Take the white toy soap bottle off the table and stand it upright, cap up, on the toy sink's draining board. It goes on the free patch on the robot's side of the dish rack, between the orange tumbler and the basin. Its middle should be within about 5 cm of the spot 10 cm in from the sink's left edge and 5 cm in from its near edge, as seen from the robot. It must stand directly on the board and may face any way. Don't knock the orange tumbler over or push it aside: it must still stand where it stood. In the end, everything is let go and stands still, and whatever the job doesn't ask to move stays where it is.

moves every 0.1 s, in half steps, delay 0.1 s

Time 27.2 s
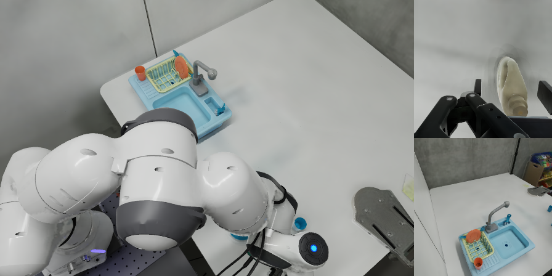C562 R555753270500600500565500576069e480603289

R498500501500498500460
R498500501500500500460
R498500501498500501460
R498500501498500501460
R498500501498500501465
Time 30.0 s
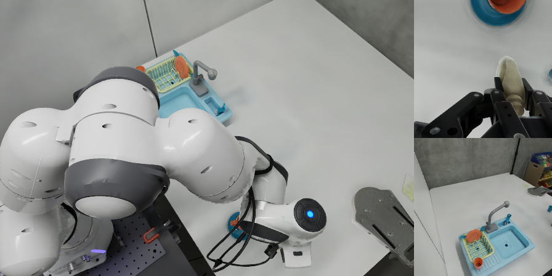C562 R549732284501600499567500574026e466586297

R409430586
R414438583503504501490
R434452557
R437460555
R437466558503504501490
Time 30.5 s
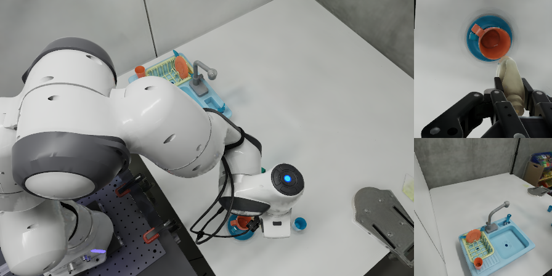C562 R536723299500600499569501572026e454577300

R432468566
R443470557
R442474560503502498490
R442476562
R437478570502504496490
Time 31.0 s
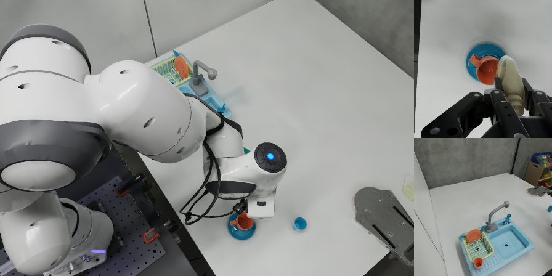C562 R527721309498600499570502571026e448573301

R448480558
R448482561504502495490
R445484565504502495490
R440486572504504495490
R452486561504502495490
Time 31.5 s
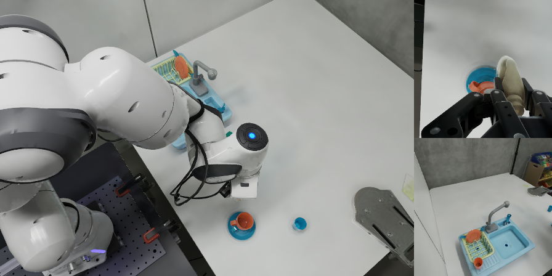C562 R518720321498600498572503569026e443571303

R450486564504502495490
R448484565503502494490
R443484573503502494490
R452484561504502495490
R450486564504502495490
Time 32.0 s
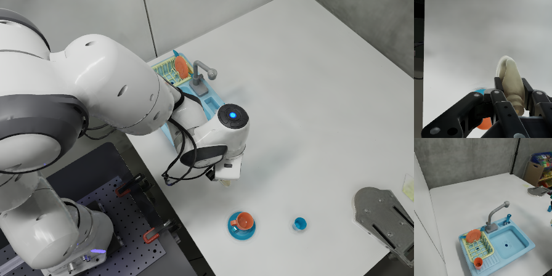C562 R508720333498600498574503568026e439569305

R450486564504502495490
R443486573504502495490
R454486560504502495490
R451486563505502497490
R450486564505502497490
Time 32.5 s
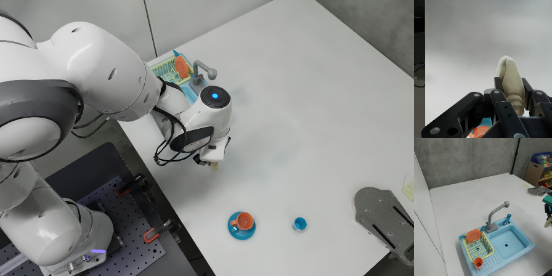C562 R499720345499600497575503566026e435569307

R443486573505504497490
R454486560504502495490
R450486562504502495490
R450488564504502495490
R443488573505502497490
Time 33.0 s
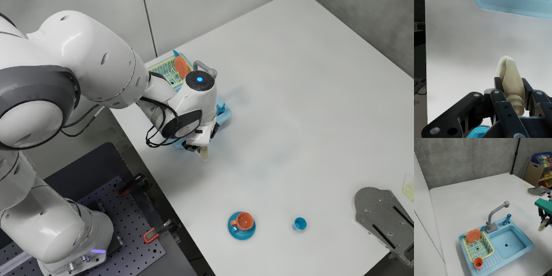C562 R491720356499600497576503564026e433569310

R455488561505502497490
R454488564505502497490
R457488569505504497490
R453488579505504497490
R462490566
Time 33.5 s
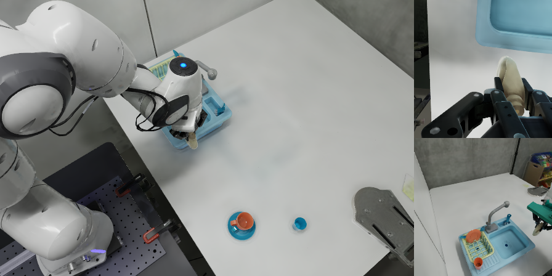C562 R481720367499600498578502563026e430569312

R460492570
R458496571502502499490
R453498581
R462500566
R459500568500502500490
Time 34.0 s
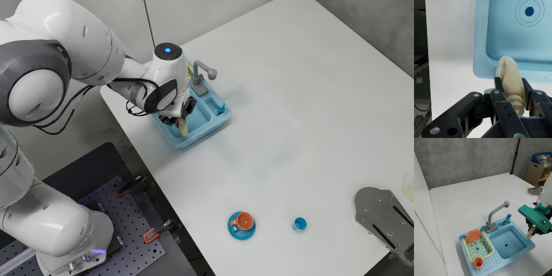C562 R472719379500600500579500561026e427569315

R456500570
R449498579500504500490
R458498567
R456498568
R456498570498502501490
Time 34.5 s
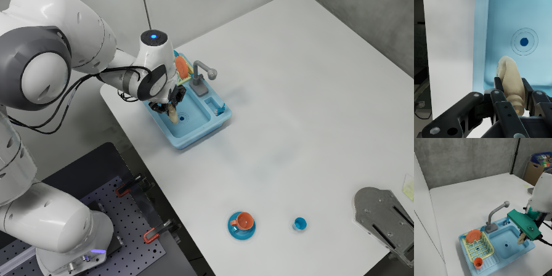C562 R463719391501600500580499560026e425571320

R451498578
R460498566498502501490
R455500569
R454502571498504501490
R447502580
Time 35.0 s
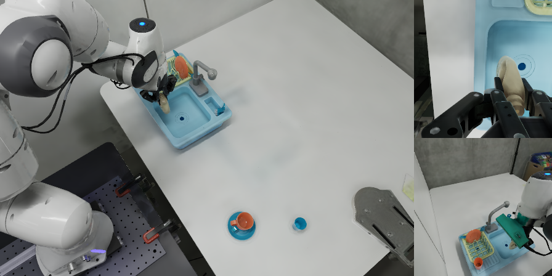C562 R455720403501600500581499558026e423574326

R458502567
R458502567
R464504561499502503490
R465502558
R471502550
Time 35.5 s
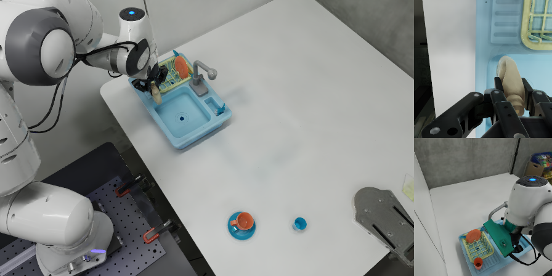C562 R447720414501600500582499557026e421577331

R474502543
R476500538
R478500534
R481498530
R481498527
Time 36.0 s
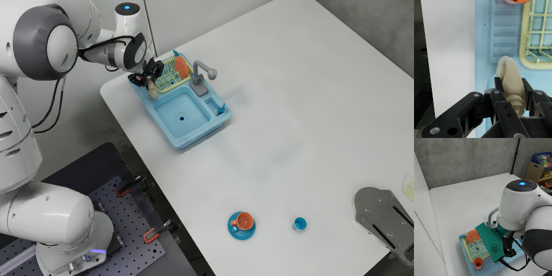C562 R443722420501600500583499556026e420579335

R485496523
R487496522
R485496523
R485498523
R485496518
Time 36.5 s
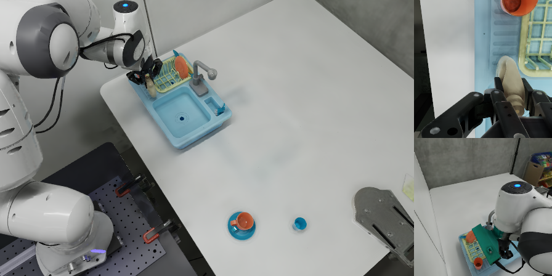C562 R441722422501600500583499556026e420581337

R489496513
R492494510
R493494509
R493492509
R493492509
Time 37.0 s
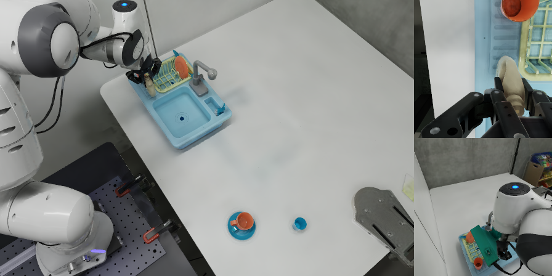C562 R440723423501600500583499556026e420581337

R495494508
R496496505
hold
hold
hold
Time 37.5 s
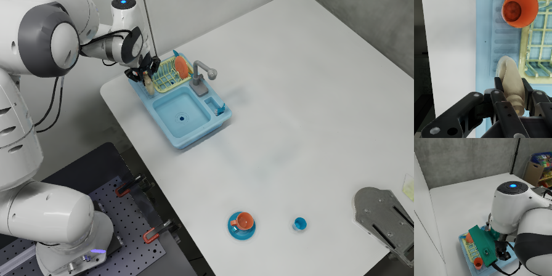C562 R439722425500600500582500557026e420581337

hold
hold
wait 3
R496504509
R491510517500502500490
R486514524
